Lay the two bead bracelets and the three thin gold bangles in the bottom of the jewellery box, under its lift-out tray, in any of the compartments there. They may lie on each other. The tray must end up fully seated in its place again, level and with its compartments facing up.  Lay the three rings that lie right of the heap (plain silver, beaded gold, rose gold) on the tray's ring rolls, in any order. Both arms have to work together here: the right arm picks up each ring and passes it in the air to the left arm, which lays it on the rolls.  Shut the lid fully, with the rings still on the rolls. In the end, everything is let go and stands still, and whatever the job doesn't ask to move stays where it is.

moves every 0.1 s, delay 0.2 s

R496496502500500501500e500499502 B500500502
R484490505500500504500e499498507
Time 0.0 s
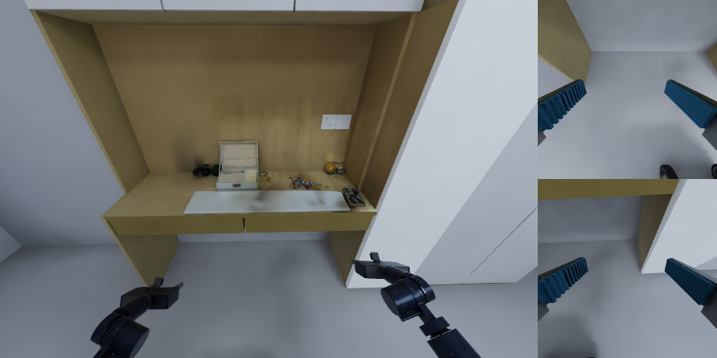C532 R608680373501568573600501498091e612637249 L399694356499569572600500501092e394640230 E500532

R467478511500500508500e498496515
R452465515500499512500e497493523
R439454514500498514500e496490529
R427445509499497515500e494486535
R419441501497496515500e493482539
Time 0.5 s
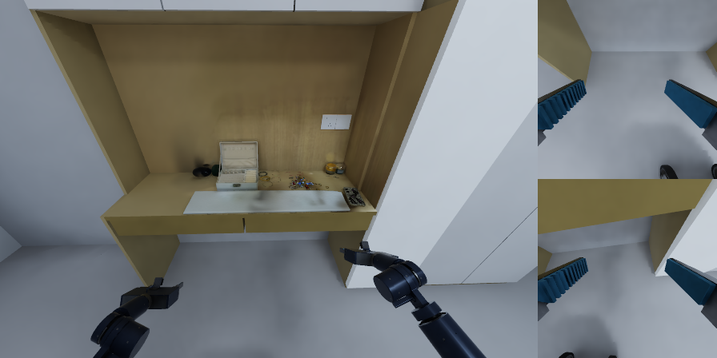C532 R587664380488567573598520499091e611633259 L399694356499569572600500501092e394640230 E500532

R416439490495494513500e492477542
R419441477493492510500e491473543
R425447464492492506500e491469541
R436456454492493501500e491465539
R450467448492494496500e490463536
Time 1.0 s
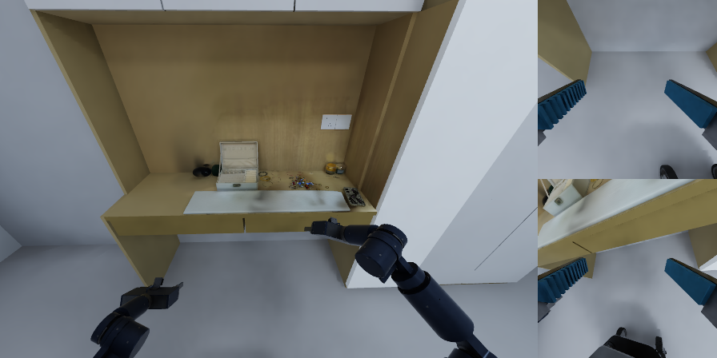C532 R542631371464569563591542506091e606620281 L399694356499569572600500501092e394640230 E500532

R467478446493496492500e490461533
R484486449495498488500e490460529
R499492455497499485500e490460525
R510495462499501483500e490462520
R518497471501503484500e490466516
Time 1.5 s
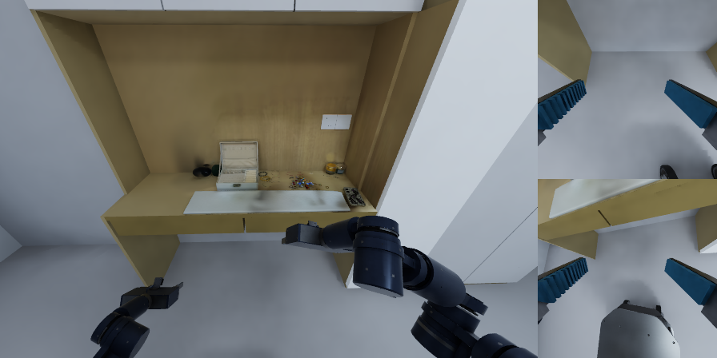C532 R526618342473581552596527507091e601599298 L399694356499569572600500501092e394640230 E500532

R522497480503504485500e493471512
R522497487503504487500e494476508
R517497491503503491500e496483505
R510499496502502495500e498491503
R504501499e500496501
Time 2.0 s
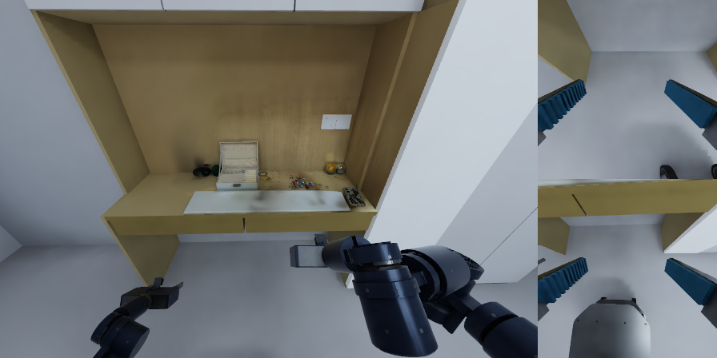C532 R537616332498582557600501502091e597585304 L399694356499569572600500501092e394640230 E500532

hold
R500502500
R500502500
R500502500
hold
Re504493500
Re507485501
Re507482501
Re508482500
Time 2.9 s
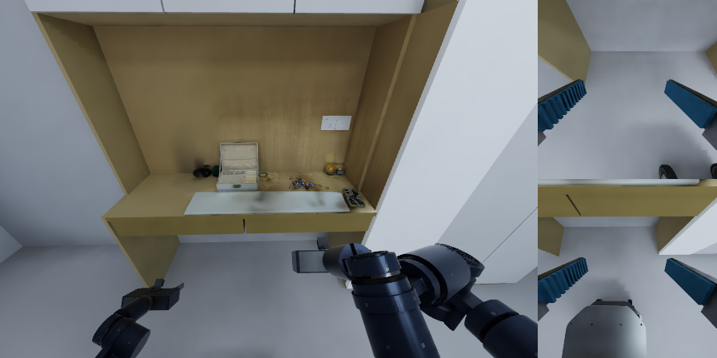C532 R532620332500582558600499502091e592585305 L394699355499569572600500501092e390642229 E500532

R500502500e508482500
R501504499e508482501 L500503500
R501506499e508483501 L500505500
R500507500e508483500 L501506499
R500507500e507483500 L501506499
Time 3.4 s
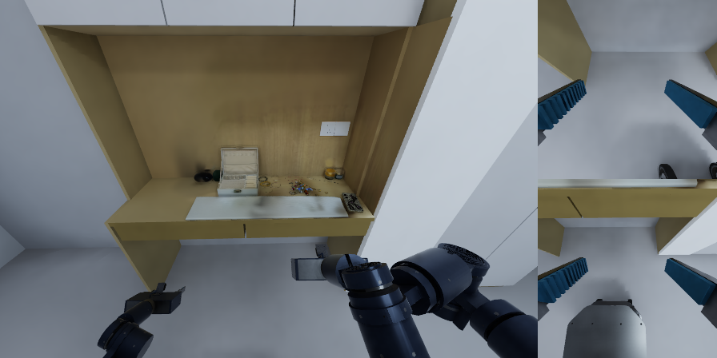C531 R533626334501582558600499500091e595584307 L395705360500569572600500500092e391641234 E500532

R501507499e507484500 L500506500
R501507499e506485500 L500507499
R501507500e505484500 L501506499
R500508500e504485500 L501507499
R500507499e504485500 L501506500
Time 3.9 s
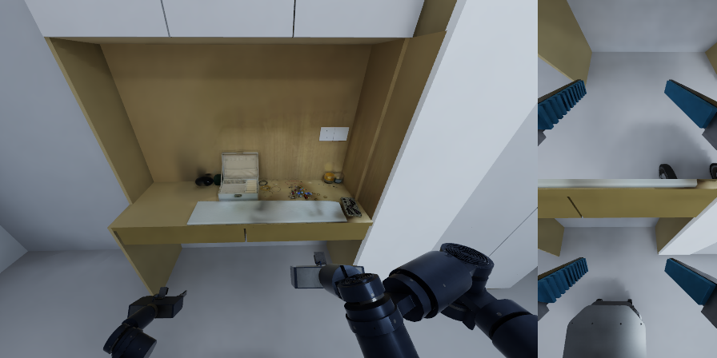C532 R534637334500582558600499502091e599587308 L396716357499569572600500502092e396644234 E500532

R501506499e503486500 L501507499
R501506500e503488500 L501506499
R500507500 L501506499
R500507499 L501506500
R500507499 L501507499
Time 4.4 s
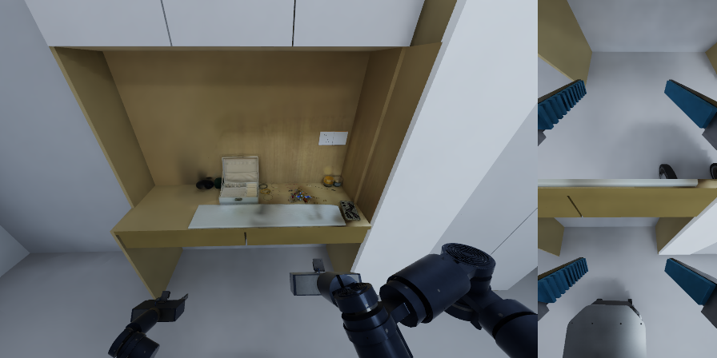C531 R533638334500582558600499501091e599582308 L395716360500569572600500500092e396638238 E500532

R500505500 L501505499
R500503500 L500504500
L500502500
hold
hold
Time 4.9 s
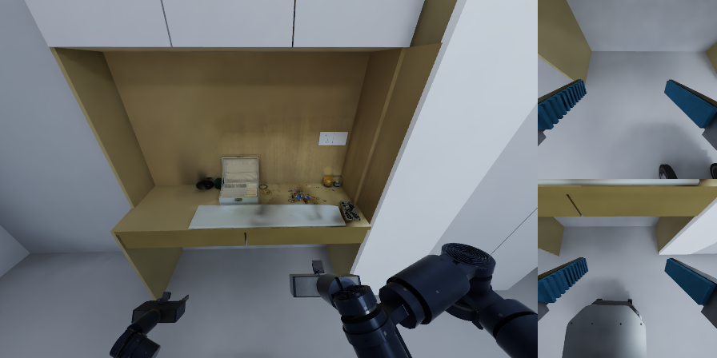C531 R534643331499582558600499502091e600586305 L396722354499569572600500502092e399642233 E500532

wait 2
L502499501e501500501
L509498502499500499500e502500503
L519496504498500498500e504500505
L528494506497501498500e507500508
L535491507496501497500e509499511
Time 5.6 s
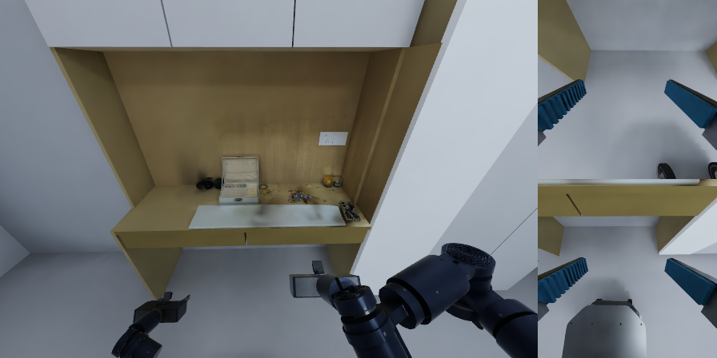C531 R534644331499582558600499502091e600586305 L400722355500571571600498502092e401642235 E500532

L541487507495501497500e511499513
L547483507495501497500e513498514
L551478506495501497500e514498516
L554474503494501497500e515497517
L556469501494501497500e517496519
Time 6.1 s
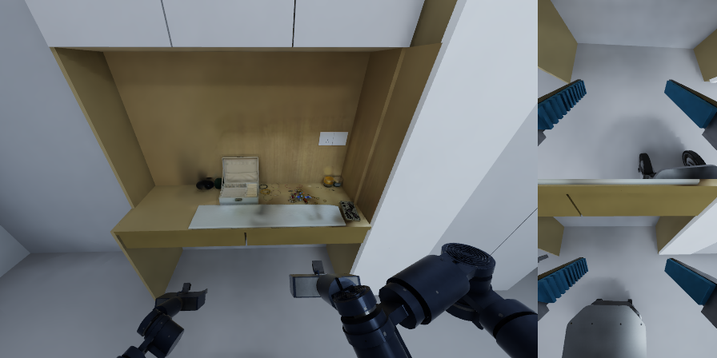C531 R534644331499582558600499502091e600586305 L423714359505577564600493501092e406642241 E500532

L555465498494502498500e518494519
L554461495495502499500e519493520
L552457491495501499500e520492520
L548454488495501500500e520491520
L544453484496501501500e521489519
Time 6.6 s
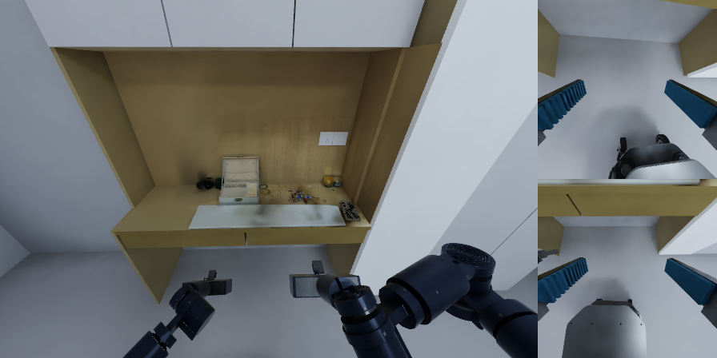C531 R534644331499582558600499502091e600586305 L453695357509583555599489500092e416639251 E500532

L539452481497501502500e520489518
L533452478497501502500e520488517
L527452478498500502500e519487516
L522455477499500503500e518487515
L518458476499501503500e518487513
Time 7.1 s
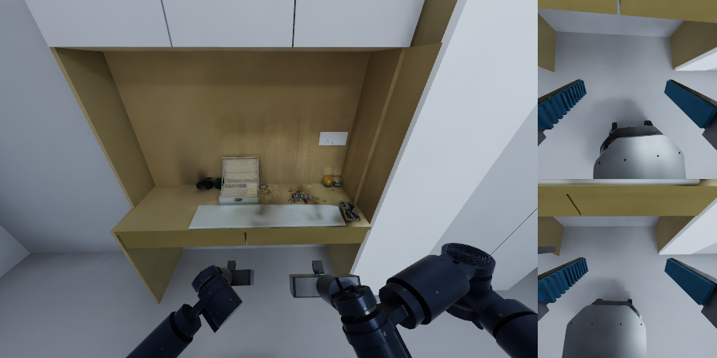C531 R534644331499582558600499502091e600586305 L473669346507587549600492500092e426633261 E500532

L513461476500500503500e516487511
L509465478500499503500e515488510
L505470481500499503500e513489508
L503475483501500503500e510491506
L502480486e508493505
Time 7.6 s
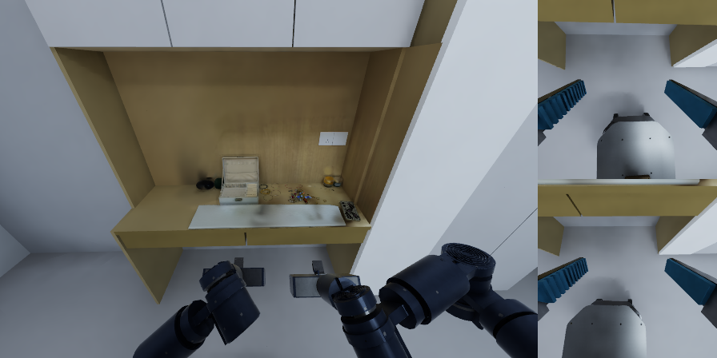C531 R534644331499582558600499502091e600586305 L479649334502587549600498501092e434627267 E500532

L501485490501499501500e506494504
L500492495e504496502
L500497498e501498501
hold
hold
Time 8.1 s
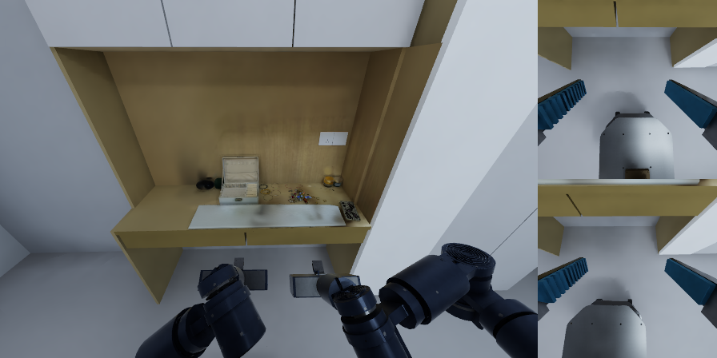C531 R534644331499582558600499502091e600586306 L480642329499587550600500501092e437624269 E500532

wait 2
B505501500
B510502500
B515503500
B518504500
B519504500
B520504501
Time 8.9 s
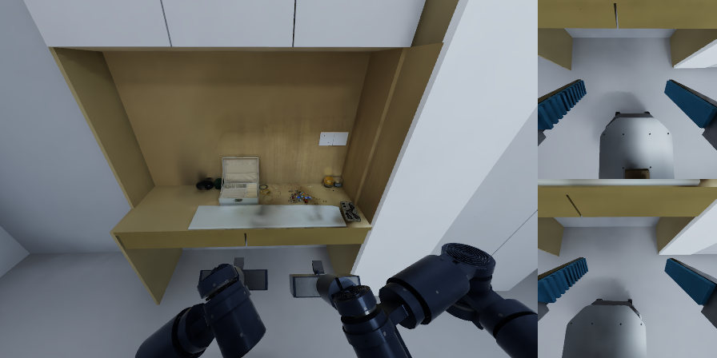C531 R534644332499582558600499502091e600586307 L479642331499586550600500501092e437624270 E500532

B520505501
B520505500
B520505500
B520505500
B520505500
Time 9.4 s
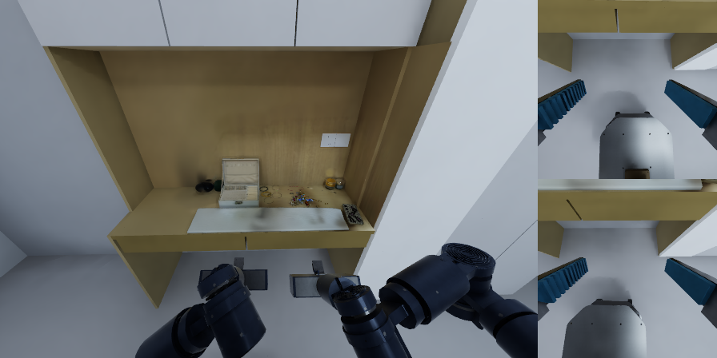C532 R533644332500582558600499501091e599587306 L479643331500586550600500500092e436625271 E500532

B520505501
B520505501
B520504501
B519504500
B519504500
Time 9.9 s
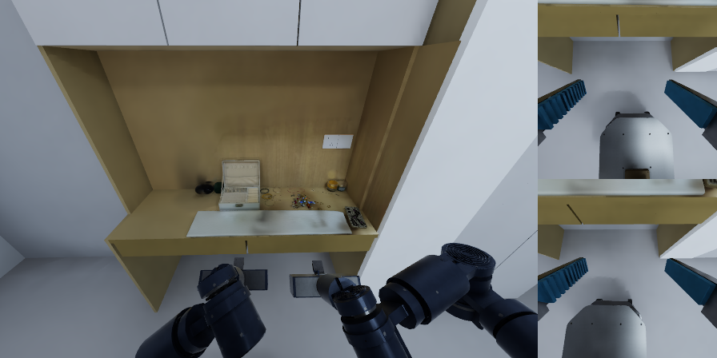C531 R537647331500582558600499502091e603590305 L482646330500586550600500501092e440628269 E500532

B520505500
B520505501
B520505501
B520505501
B520505501
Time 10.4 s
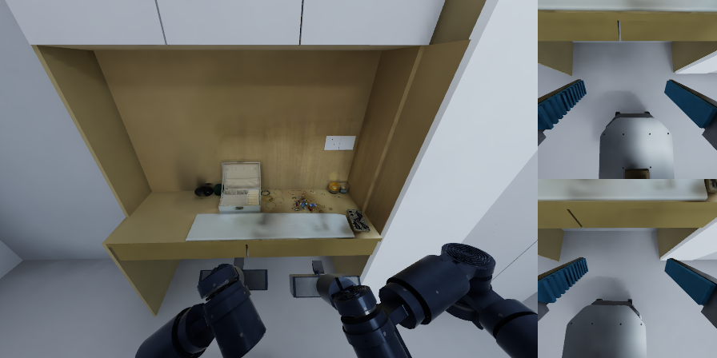C532 R533643333500582558600499500091e599585307 L478642333500586550600500500092e435623273 E500532

B520505500
B520505500
B520505501
B520504501
B520504500
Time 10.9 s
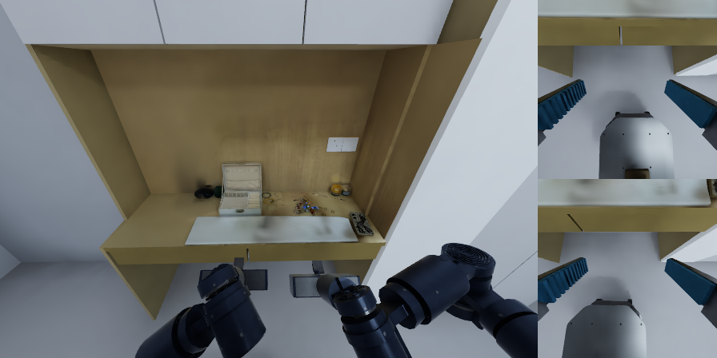C531 R533643333500582558600499501091e599586307 L478642332500586550600500500092e435624272 E500532

B520504500
B520505501
B520505501
B520505501
B520505500
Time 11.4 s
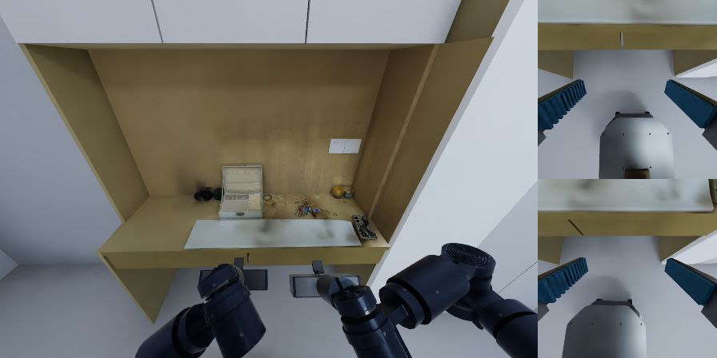C532 R534648329500582558600499501091e600590303 L479647328500586550600500501092e437629267 E500532

B520505500
B520505500
B520505501
B520505501
B520505501
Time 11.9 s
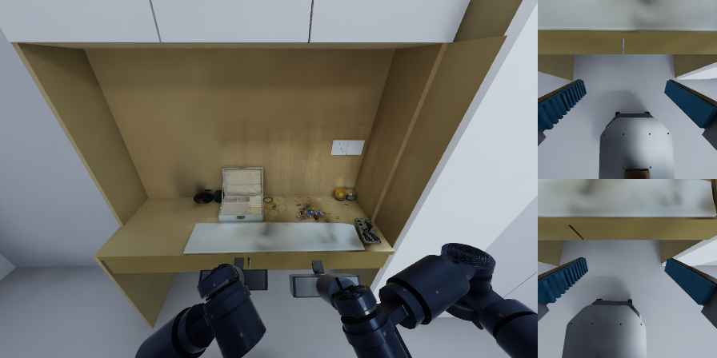C532 R537648336500582558600499501091e603590310 L482647335500586550600500500092e439628275 E500532

B520504500
B520504500
B519504501
B519505501
B519505501
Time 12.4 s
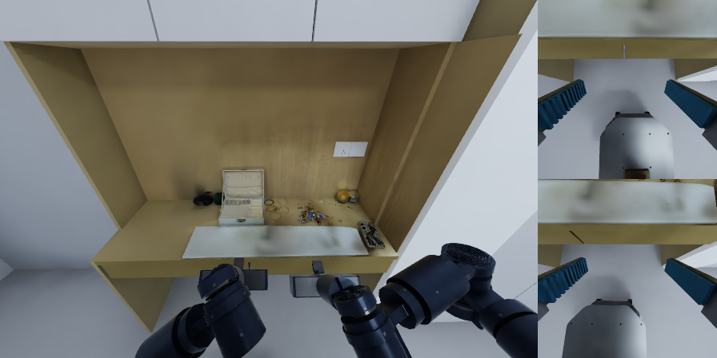C532 R534643334499582558600499503091e601585309 L480641332499586550600500502092e438623271 E500532

B520505500
B520505500
B520505500
B520505500
B520505501
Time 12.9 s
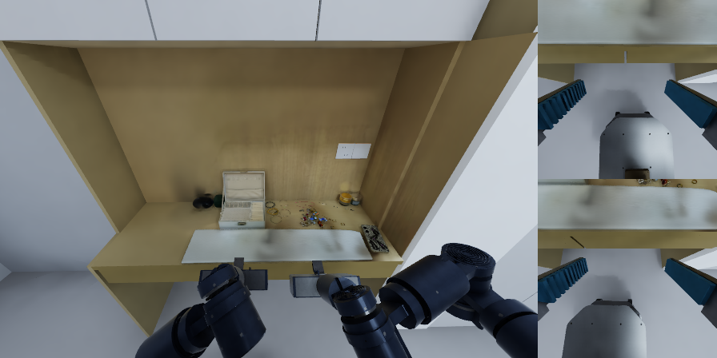C531 R539641333500582558600499502091e605583307 L484639332500586550600500501092e442621271 E500532

B520505501
B520504501
B520504500
B520504500
B520505501
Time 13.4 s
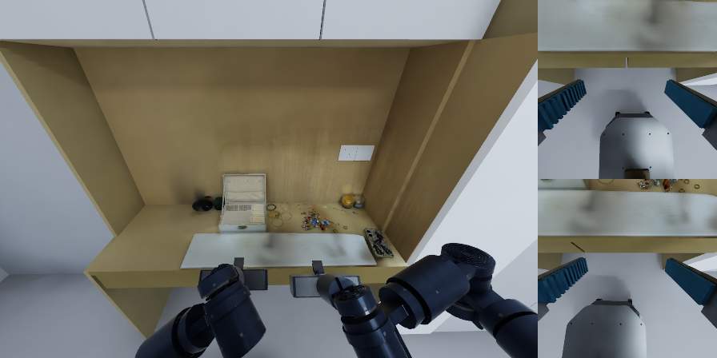C531 R531646336500582558600499502091e597588310 L476644334500586550600500501092e433626274 E500532

B520505501
B520505501
B520505500
B520505500
B520505501
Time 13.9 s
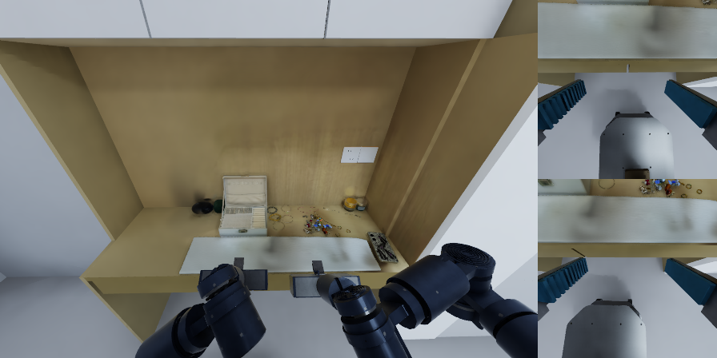C532 R534643335500582558600499502091e600586309 L479642333500586550600500501092e437624273 E500532

B520505501
B520505501
B520504500
B520504500
B520504500
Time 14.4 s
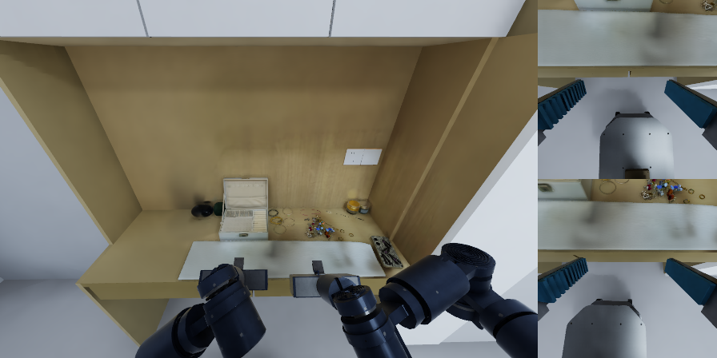C531 R535643335500582558600499500091e601585309 L480641335500586550600500500092e437623275 E500532

B520505500
B520505501
B520505501
B520505501
B520505501
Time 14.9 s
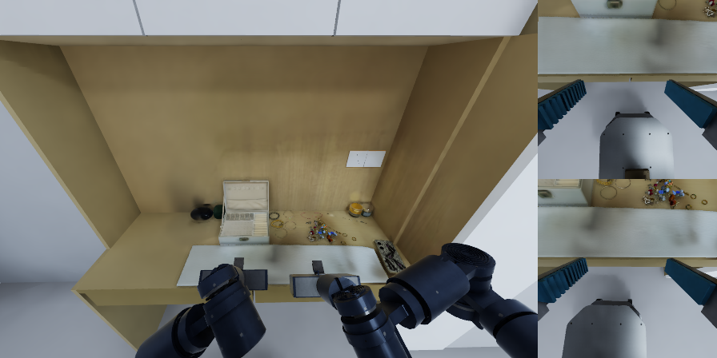C532 R528645336500582558600499501091e594588309 L474644334500586550600500501092e431626274 E500532

B520505500
B519505500
B519505501
B520505501
B520504501
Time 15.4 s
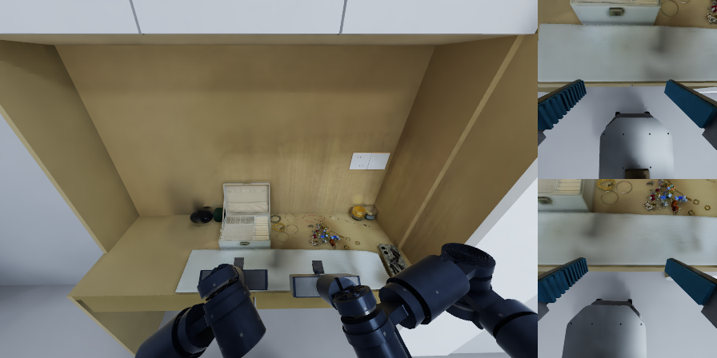C531 R536640333499582558600499502091e602582307 L481639332499586550600500501092e439620271 E500532

B520504500
B520504500
B520505501
B520505501
B520505501
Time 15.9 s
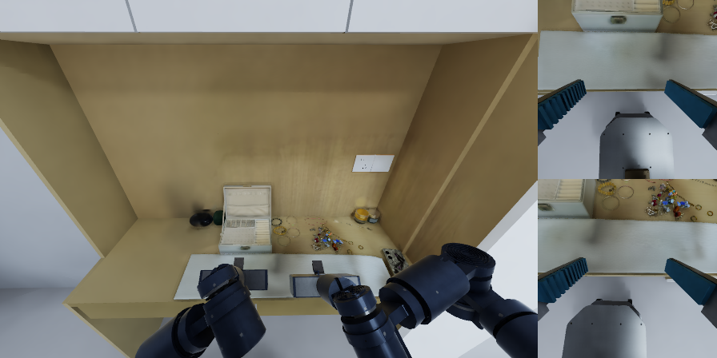C531 R530646338500582558600499502091e596589312 L476645336500586550600500501092e433627276 E500532

B520505500
B520505500
B520505500
B520505500
B520505501
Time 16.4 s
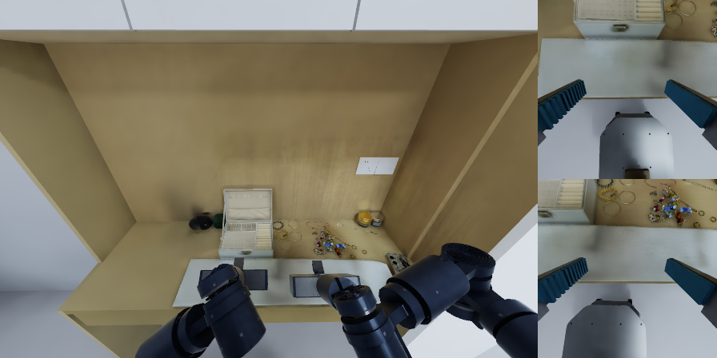C531 R533648331500582558600499501091e599590304 L479647329500586550600500501092e436628269 E500532

B520504501
B520504501
B520504500
B520505500
B520505501
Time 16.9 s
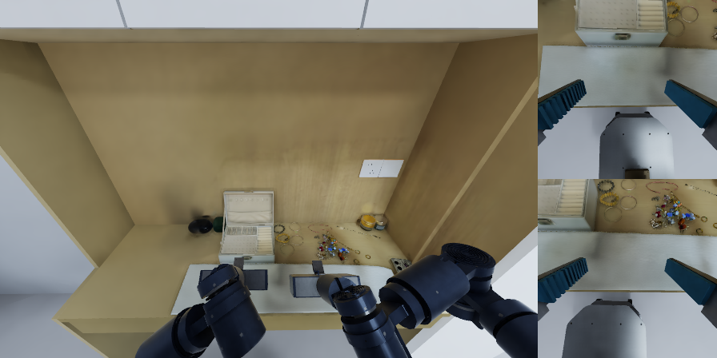C532 R533645333500582558600499501091e599588307 L479644332500586550600500501092e436626271 E500532

B520505501
B520505501
B520505500
B519505500
B519505501
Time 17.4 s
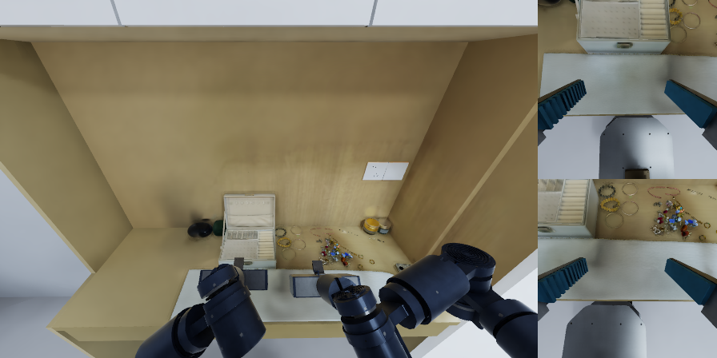C532 R535647332501582558600499500091e600589305 L480645332501586550600500499092e436627272 E500532

B519504501
B520504501
B520504500
B520505500
B520505500
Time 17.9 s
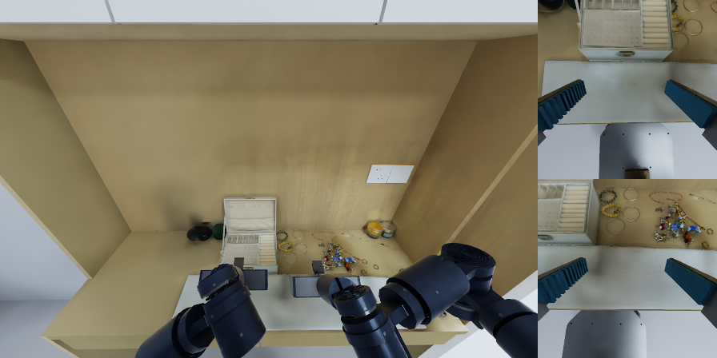C531 R537644336500582558600499500091e603587310 L482643336500586550600500500092e439625276 E500532

B520505501
B520505501
B520505501
B520505500
B520505500
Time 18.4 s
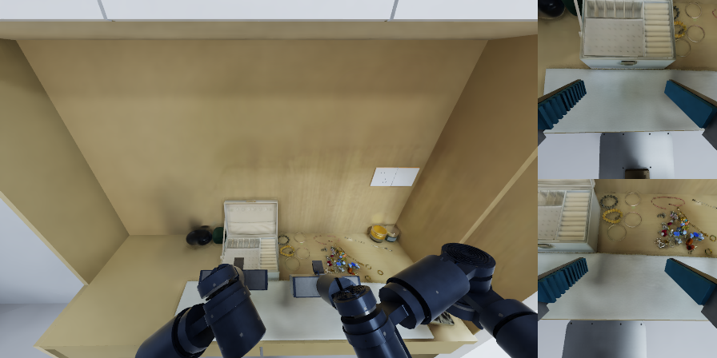C531 R535643335501582558600499500091e600585308 L480641335500586550600500499092e437623275 E500532

B520505501
B520504501
B520504501
B520504501
B520505500
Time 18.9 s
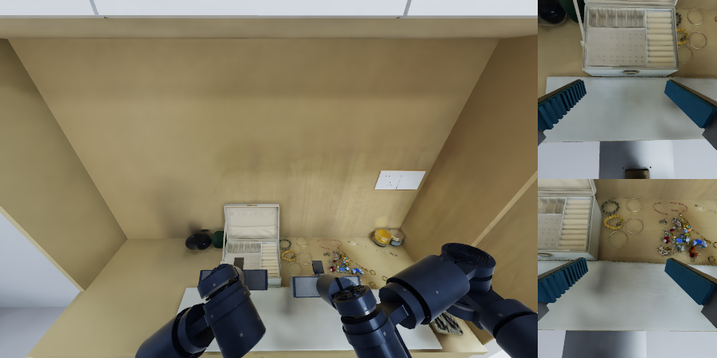C532 R536646334500582558600499502091e602589308 L481645333499586550600500501092e439627272 E500532

B520505500
B520505501
B520505501
B520505500
B520505501
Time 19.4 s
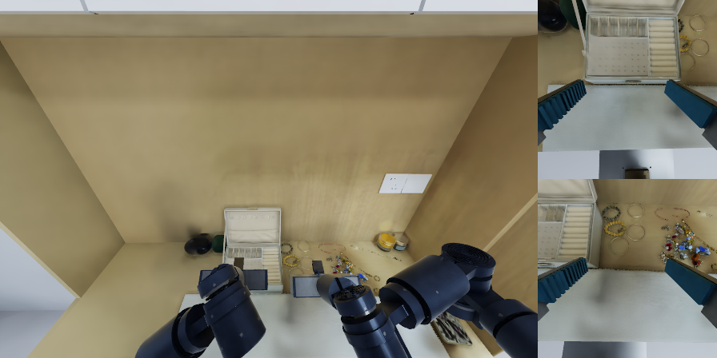C531 R532643335500582558600499500091e598585308 L477642334500586550600500500092e434623274 E500532

B520505501
B520505500
B520504500
B520504501
B520504501
